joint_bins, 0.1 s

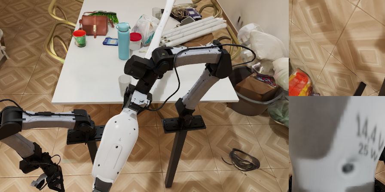R joints 94 65 66 -61 -11 -69, -52 40 211, -22 47 -85, 30 87 40, 61. L joints 101 158 54 -3 -32 -15, -119 405 -247, -45 -36 -82, 80 24 -55, 94. Camera -647 102 907, 68 -13 -72, -16 -99 3

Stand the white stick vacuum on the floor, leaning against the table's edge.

132 129 123 128 134 129 52 128 128 128 128 128 128 255
